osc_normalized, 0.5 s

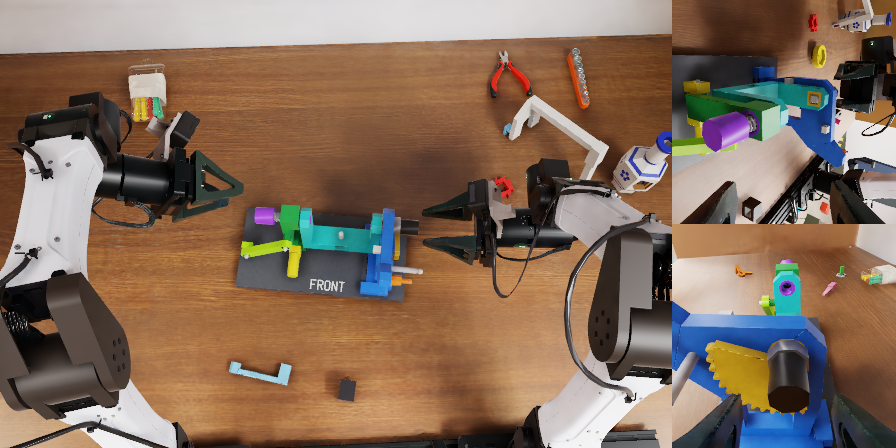R 322 -124 133, 11 98 -17, 99 -11 -4, 45. L 355 164 206, 5 -84 -54, -4 -54 84, 46. Camera 33 35 906, 36 -2 -93, -4 -100 1

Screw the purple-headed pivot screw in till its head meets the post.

[0.000, 0.000, 0.000, 0.000, 0.000, 0.000, 0.03, 0.028, 0.016, -0.030, -0.108, 0.484, 0.287, 0.01]
